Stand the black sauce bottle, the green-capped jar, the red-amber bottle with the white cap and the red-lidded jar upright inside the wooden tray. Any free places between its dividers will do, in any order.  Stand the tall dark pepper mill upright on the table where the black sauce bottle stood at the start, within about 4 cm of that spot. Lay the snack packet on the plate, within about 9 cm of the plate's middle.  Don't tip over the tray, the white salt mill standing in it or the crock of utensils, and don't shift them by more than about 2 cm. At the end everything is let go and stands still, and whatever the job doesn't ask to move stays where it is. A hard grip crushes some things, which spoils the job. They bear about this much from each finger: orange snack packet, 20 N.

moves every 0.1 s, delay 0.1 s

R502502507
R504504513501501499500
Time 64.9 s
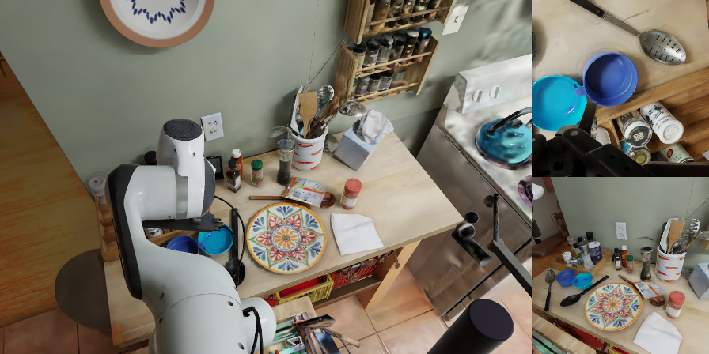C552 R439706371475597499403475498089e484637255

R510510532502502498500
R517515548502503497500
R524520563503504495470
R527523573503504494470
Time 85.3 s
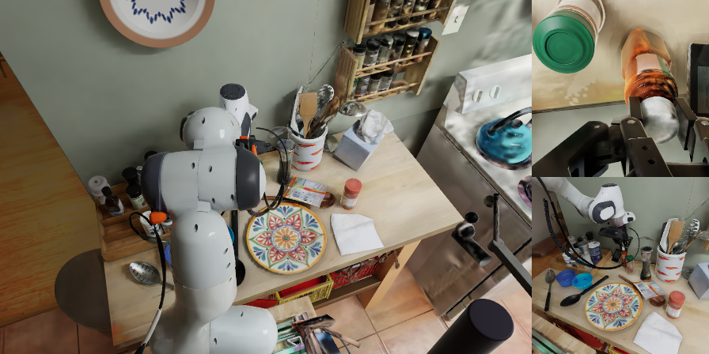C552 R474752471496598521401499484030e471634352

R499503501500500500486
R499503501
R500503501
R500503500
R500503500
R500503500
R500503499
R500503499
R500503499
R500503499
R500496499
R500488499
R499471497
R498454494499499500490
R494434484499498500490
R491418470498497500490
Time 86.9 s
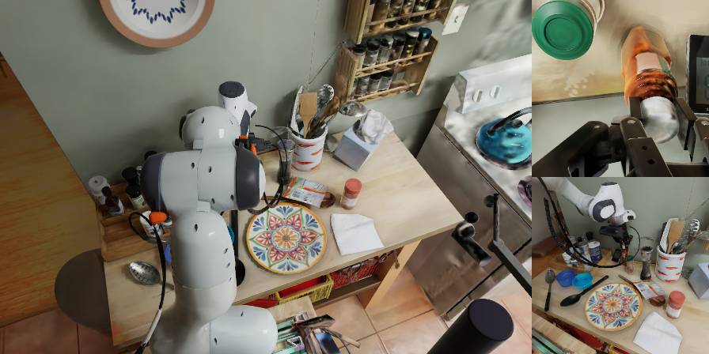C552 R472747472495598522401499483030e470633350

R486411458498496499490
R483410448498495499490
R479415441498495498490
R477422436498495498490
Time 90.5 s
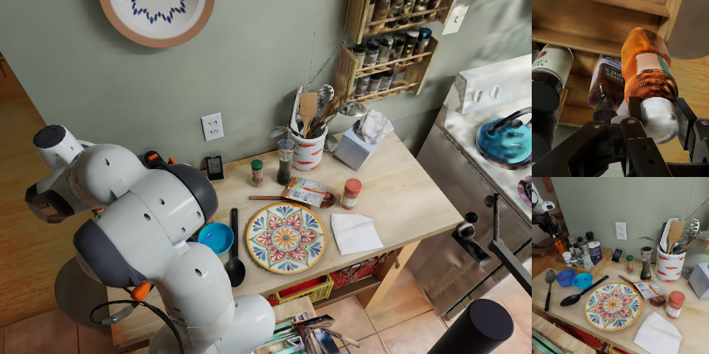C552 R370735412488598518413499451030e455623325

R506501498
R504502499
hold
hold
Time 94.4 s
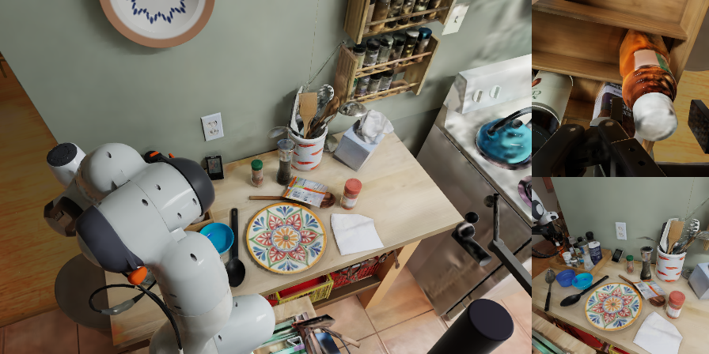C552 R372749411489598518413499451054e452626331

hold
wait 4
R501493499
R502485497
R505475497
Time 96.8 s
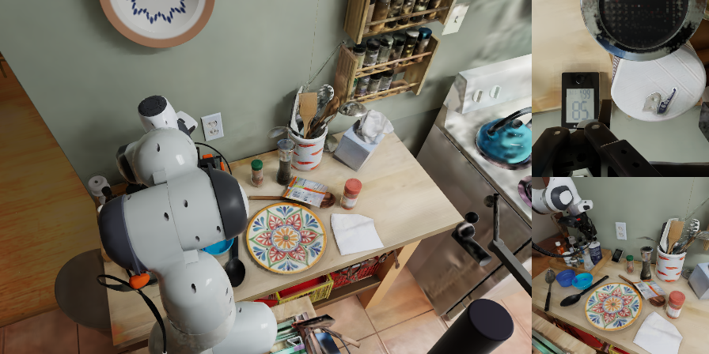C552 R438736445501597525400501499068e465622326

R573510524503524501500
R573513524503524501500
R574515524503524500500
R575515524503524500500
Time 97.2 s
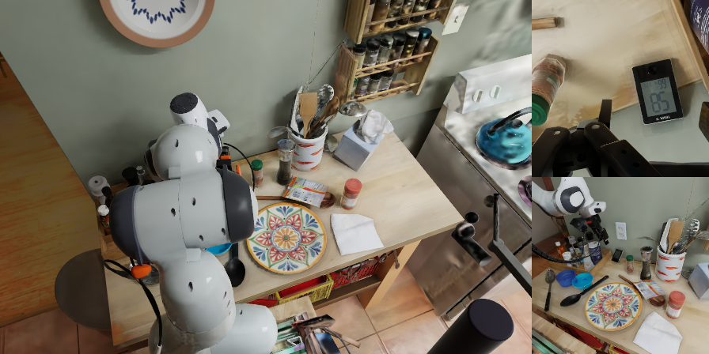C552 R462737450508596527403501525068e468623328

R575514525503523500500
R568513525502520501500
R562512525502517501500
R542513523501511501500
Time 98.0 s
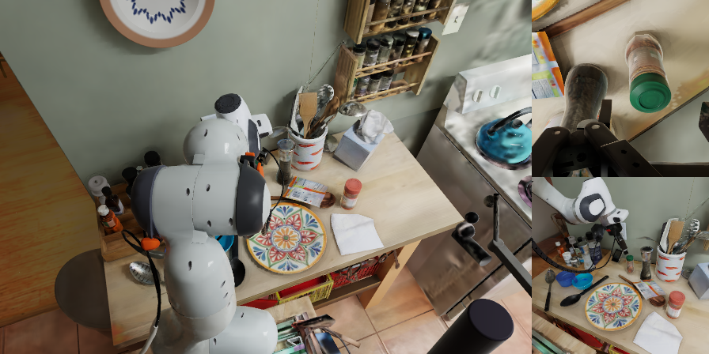C552 R489743456515595526414500551068e473625336

R502503511
R502503510
R502503509
R502504506
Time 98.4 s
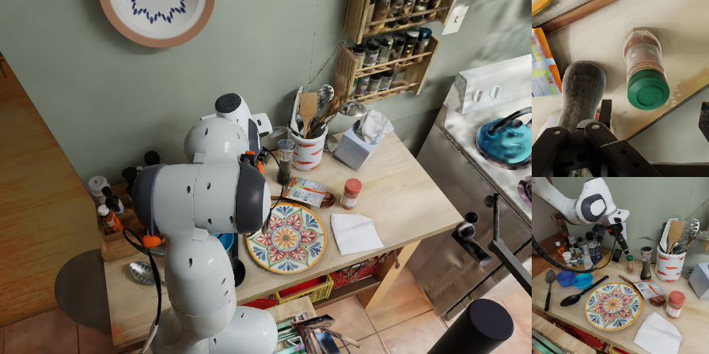C552 R490743457516595527414500551068e473626337

R501503504
hold
hold
R499498499
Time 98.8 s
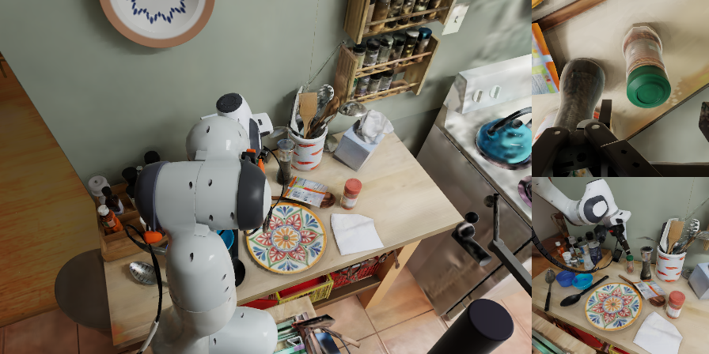C552 R490744459516595527414500551068e473627339

R499498498
R500498498
R500499498
R500499498
R500499498
R500499498
R500499498
R501504499
R501510501
R503523505
R505536509
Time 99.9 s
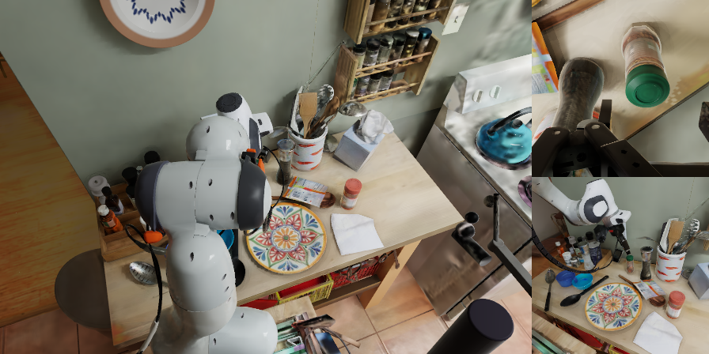C552 R490745459516595527414500550068e473627341

R506542511
R507543512
R507534512
R506524512
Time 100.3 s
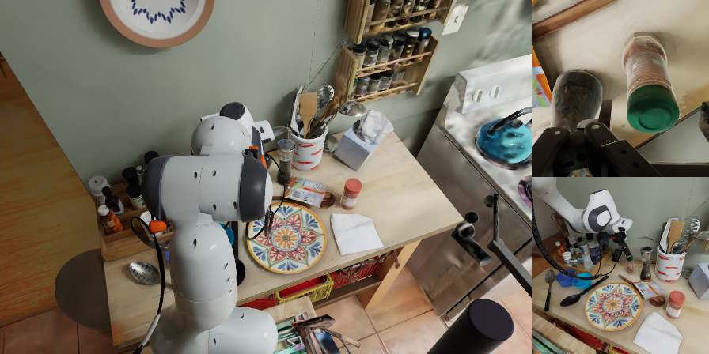C552 R491756460515595526413500550068e474630346

R505514511
R504507509
R504504507
R503503506
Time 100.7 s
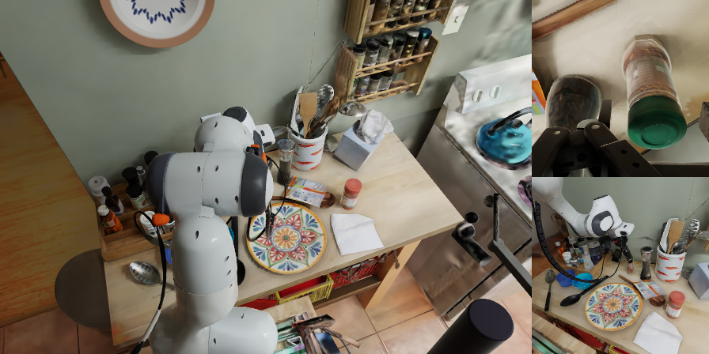C552 R491758461515595527413500550068e474632349

R503504505500501500460
R503504505500501500460
R503504504500501500463
R502504503500501500472
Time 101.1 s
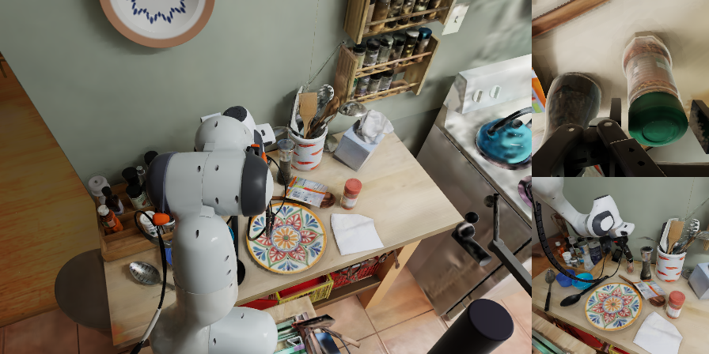C552 R492759462515595527414500550046e474632350

R500503502500501500481
R499502501500500500486
R498502500500500500486
R498502499500500500486
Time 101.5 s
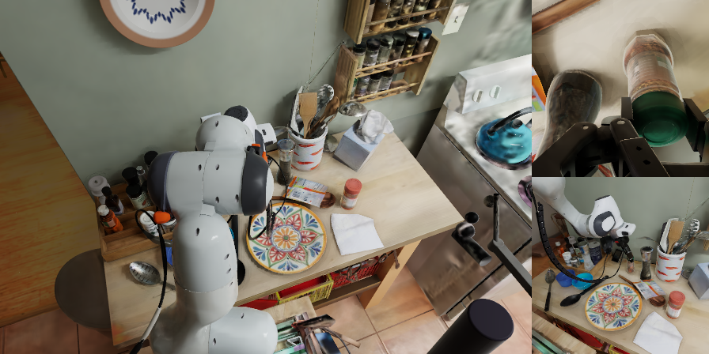C552 R493759463515595527414499551041e474633350

R498502499
R498502499
R498502499
R498502499
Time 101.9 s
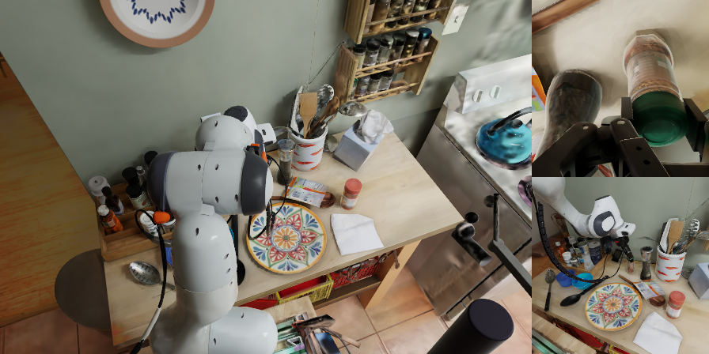C552 R493759463515595527414500551041e474633350

R499502499
R499502499
R499502498
R499502498
R499502498
R499495498
R499487498
R496475497
R492463495499499500490
R479446489499496500490
R467432483499495500490
R457423476499492500490
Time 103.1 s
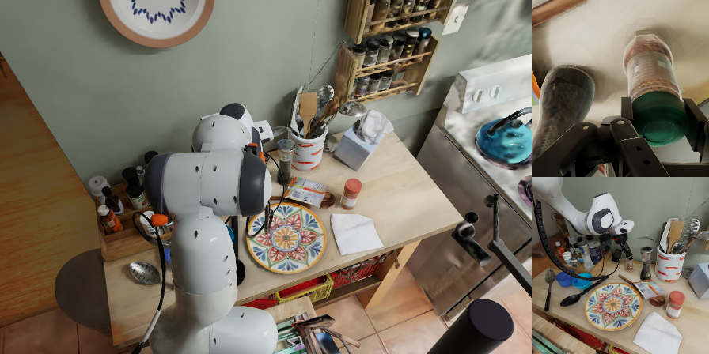C552 R488752464515595528413499549041e473630346

R451420470499490500490
R449422465498489500490
R450425463498487500490
R449428462498486500490
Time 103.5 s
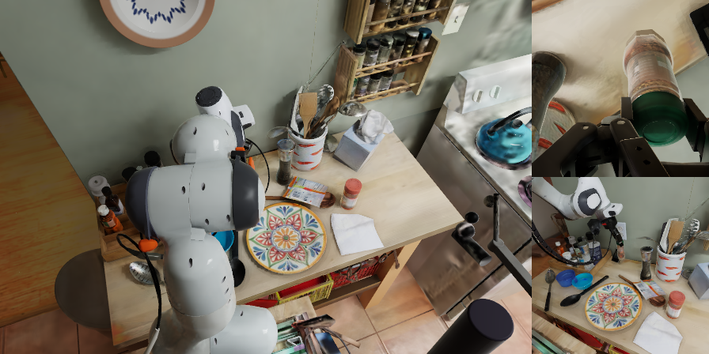C552 R472734460513595530409499541041e470625334

R449431463498484501490
R447434462498483501490
R445437462498482500490
R443443461498480500490
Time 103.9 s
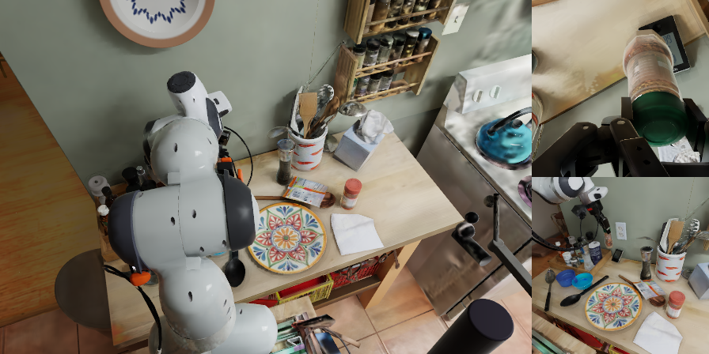C552 R454718453508595531404499527041e468621322

R440447460498479500490
R438456459498477500490
R436463458498476500490
R435477457498475500490
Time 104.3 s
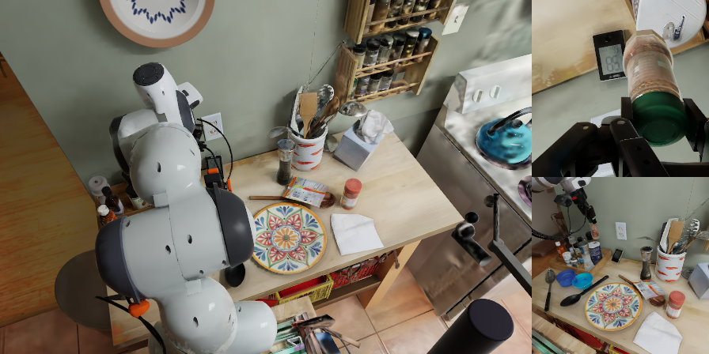C552 R434707445501595532400499507041e467620313

R436488456498474499490
R440504455498473499490
R443515455499472499490
R449527458500471500490
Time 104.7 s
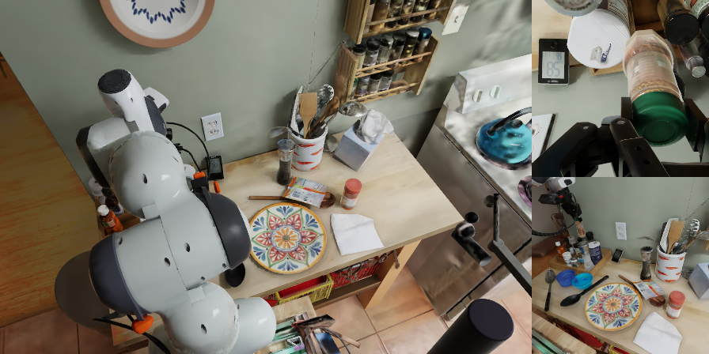C552 R413710434495595529402500482041e466619311

R453535462501471501490
R460544467501471501490
R465550472501471501490
R473554478501473501490
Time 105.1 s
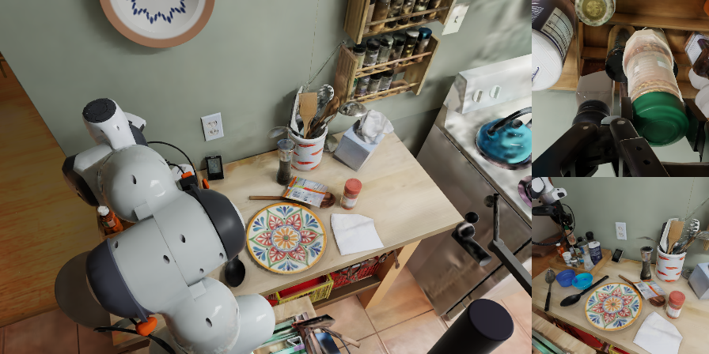C552 R399725424487596526410500456041e464620313

R479556484501475501490
R488543491501482501490
R494530497501488501490
R497511501502493502490
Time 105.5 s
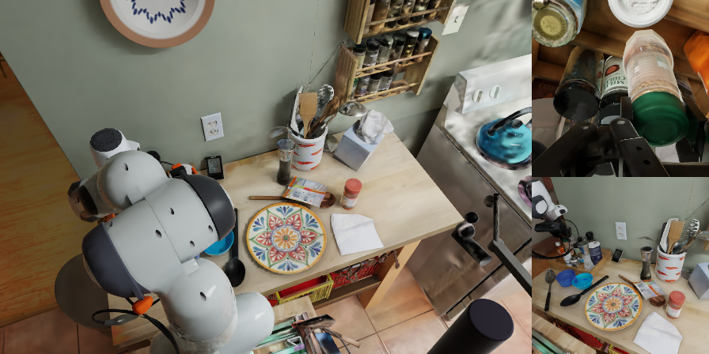C552 R394743419483596522420500440041e460621320

R499497503502495502490
R499489503502496502490
R500485502502497502490
R500485502502497502490
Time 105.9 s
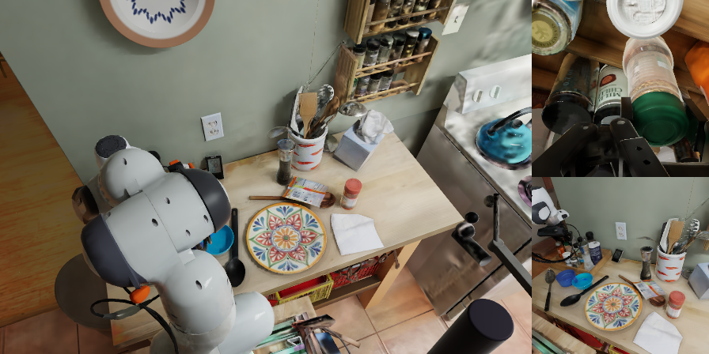C552 R393746419482596522421499438041e459622323

R500485502502498501490
R501486501
R501489500
R502493499
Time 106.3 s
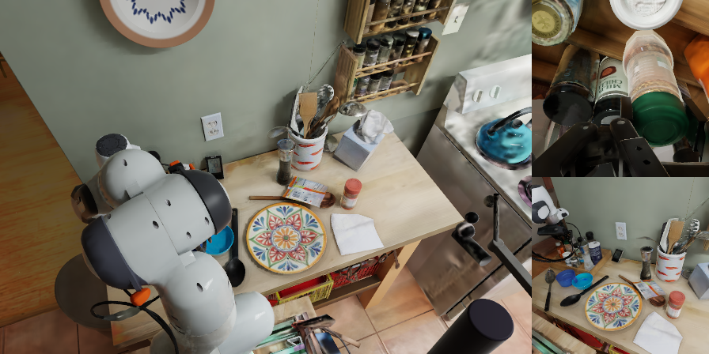C552 R393743420480595524422500437041e459622322

R502498498
R503501497
R503503496
R503503497
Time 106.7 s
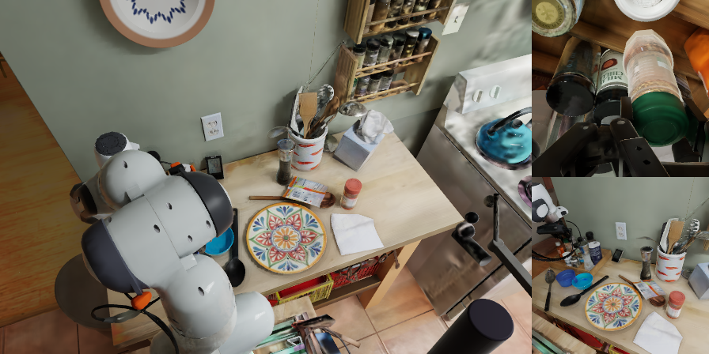C552 R393742420480595524423500437041e460621321

R502501498
hold
hold
hold
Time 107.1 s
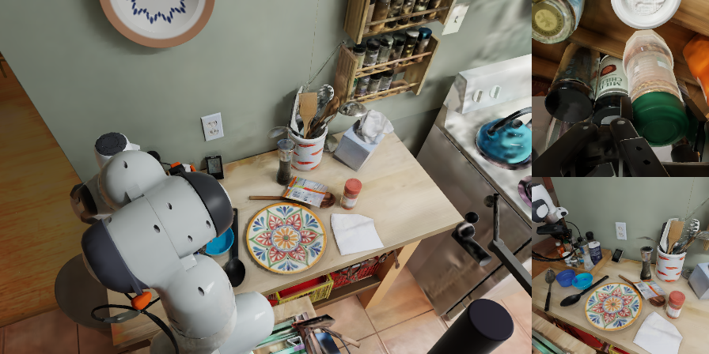C552 R393742419480595523423500437041e460621321

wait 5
R499504500
R498508499
R498513499
R498517500
R498526501
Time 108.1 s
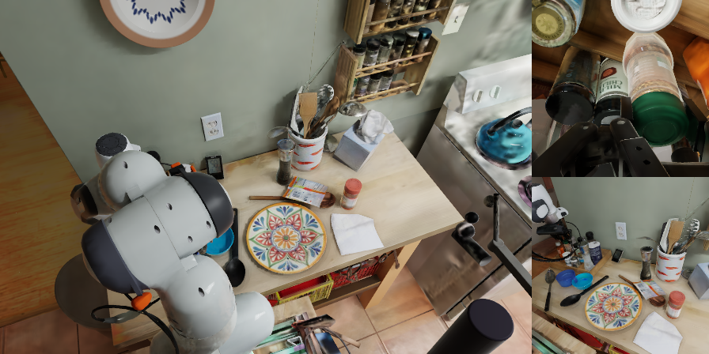C552 R394744418481596522423499437041e459622322

R497534503
R496535505
R495534506
R495527506
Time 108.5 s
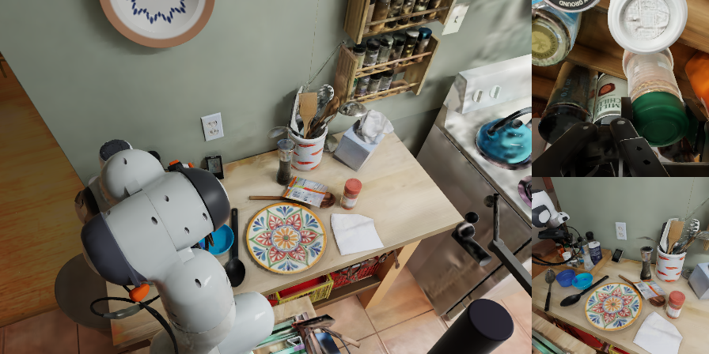C552 R394751418481596521422499437041e458623325

R495519505
R496512505503499501490
R496508505503499501490
R496506505503499501523
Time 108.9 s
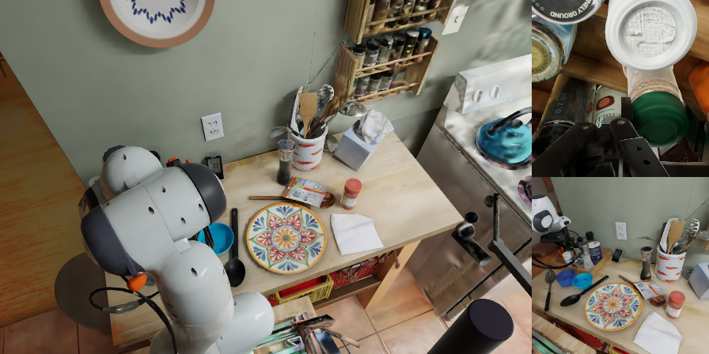C552 R394755418481596521422498437041e457624328

R496506505503499501523
R496506505503499501523
R497506505503499501514
R498507503502499500505
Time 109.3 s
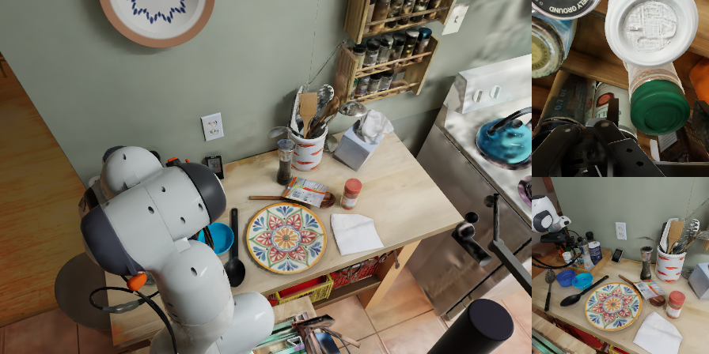C552 R393755419480595522422499437065e456624329

R499506502
R500504501
hold
hold
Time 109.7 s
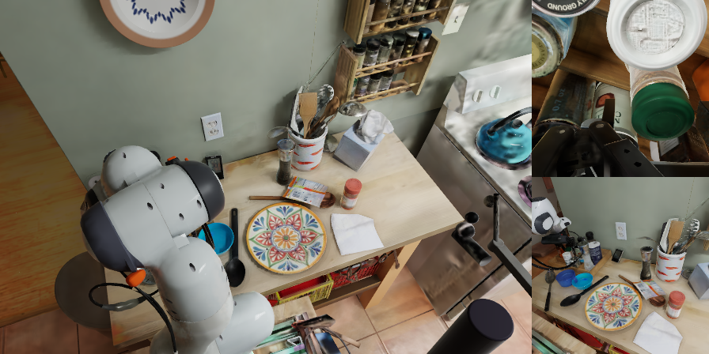C552 R393757419480595523423500436064e456625330

hold
hold
hold
hold
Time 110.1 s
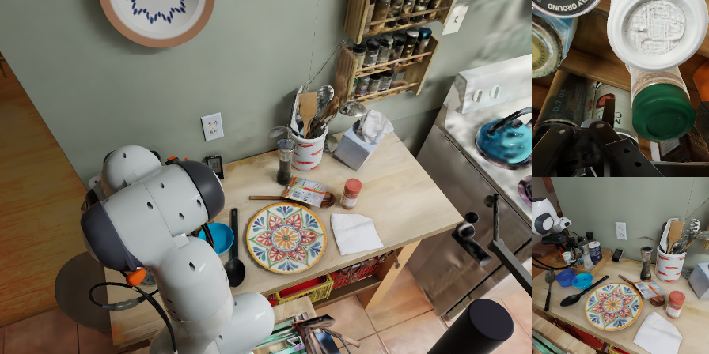C552 R393757419480595523423500436064e456625330

hold
hold
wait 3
R501492498
R503485496
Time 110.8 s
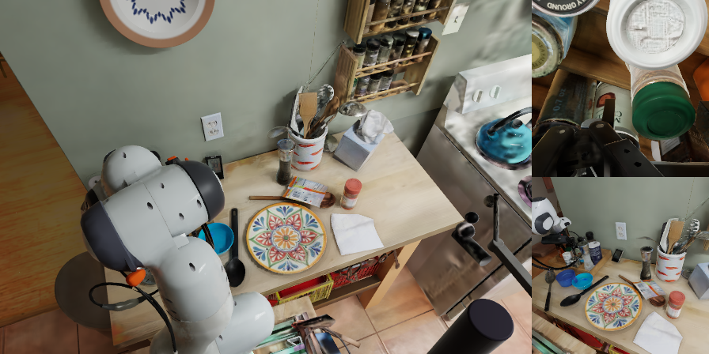C552 R393756419480595524423500436064e456624329

R506474493
R510465489
R523455493499502500500
R534449498499503501500
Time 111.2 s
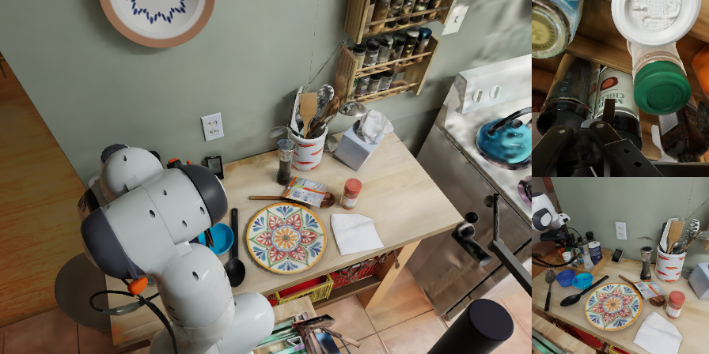C552 R394748420480595526422501437064e459622324

R549449506500504501525
R559452512500504501525
R566461516501505501521
R568468517501505502513
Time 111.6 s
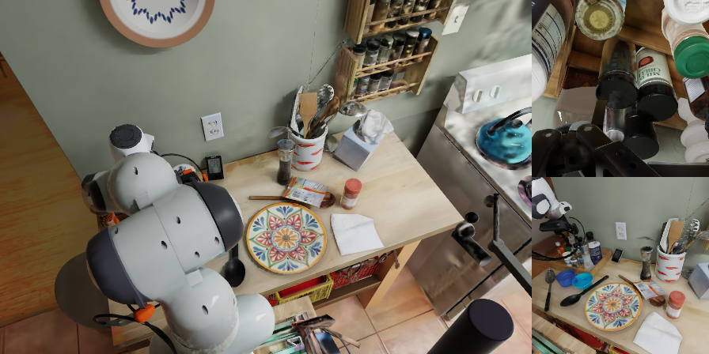C552 R408732427481593530418502442085e465620314

R569478518501506503500
R569485518501506503500
R570492518501506503500
R570497519502506503500
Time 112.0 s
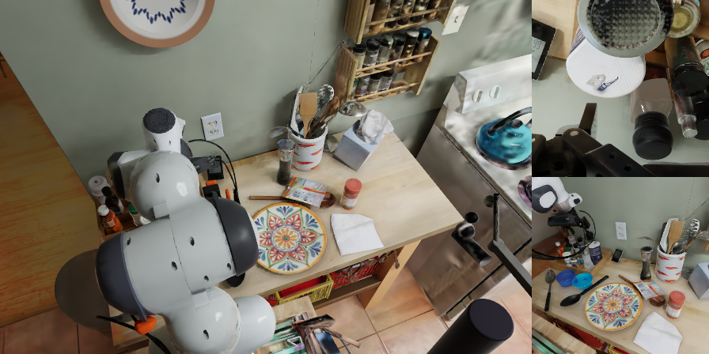C552 R430725435483592536414503450089e469619309

R570501519503506504500
R570503520504507504500
R570505522505507504500
R570508523506508504500
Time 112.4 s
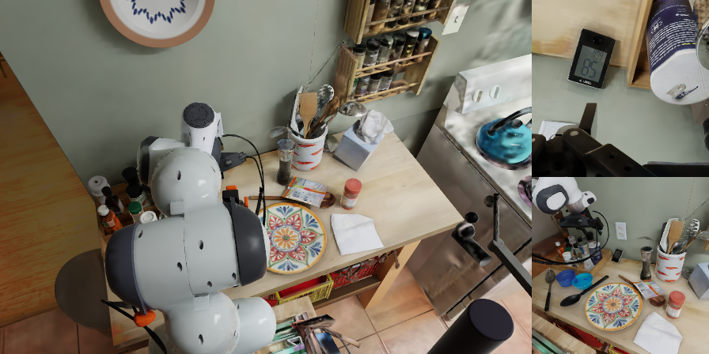C552 R453723441483590540409502458089e472619310

R571511524506508504500
R572513525506509503500
R573512526506509502500
R573511528506508502500
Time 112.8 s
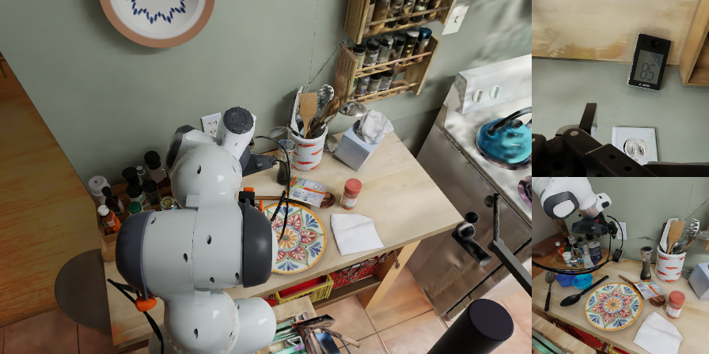C552 R475725446484587547405500468089e475620313

R573509529506508502500
R575508530506508501500
R575506529506508501500
R576504528505507501500
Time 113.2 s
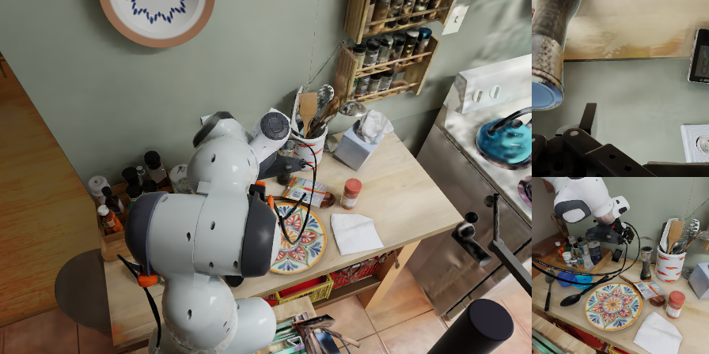C552 R497726452487583554403499478089e476621320

R567503525504505501500
R558501522503503501500
R537504519
R520507517
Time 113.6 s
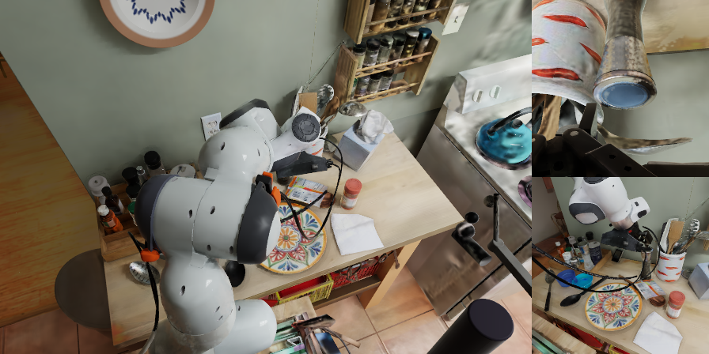C552 R517725456491581558401500485089e476622327

R507508514
R501508511
R500506508
R499505506
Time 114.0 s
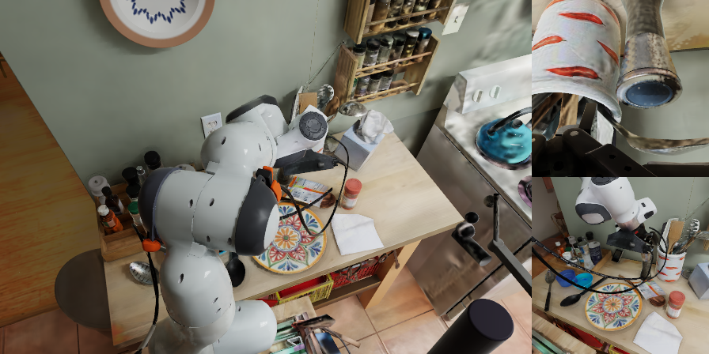C552 R519726458491581557401500485089e476623330

R499504506
R498503505
R500503505
R501503503
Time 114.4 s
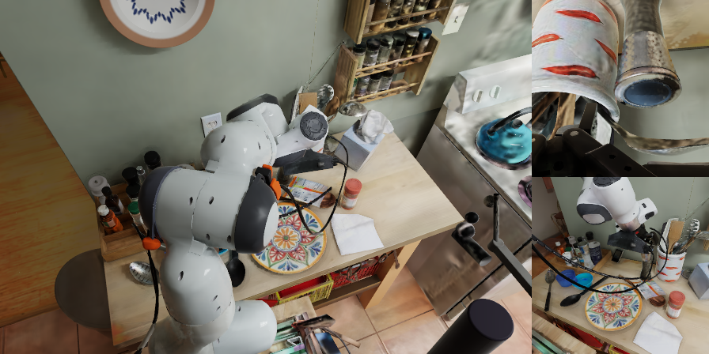C552 R518727459490581558401499483089e476623331

R502502502
hold
hold
hold
